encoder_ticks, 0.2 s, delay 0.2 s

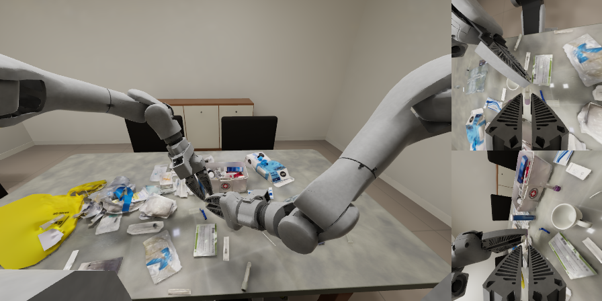R joints 23 -30 -144 -147 -146 51 45, 191 84 142, 62 64 -45, -33 -31 -89, 15. L joints -24 44 126 -83 -2 -51 -43, 239 94 131, -6 -39 -92, -14 91 -38, 22. Base. Camera -242 26 574, 89 0 -46, 0 -100 0
2307,1706,407,371,385,2626,2556,15,1769,2550,3478,1105,2028,1470,1556,22,0,0,2048

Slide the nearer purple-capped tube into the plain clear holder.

2312,1706,406,374,385,2623,2553,38,1769,2550,3478,1105,2028,1467,1556,12,0,0,2048
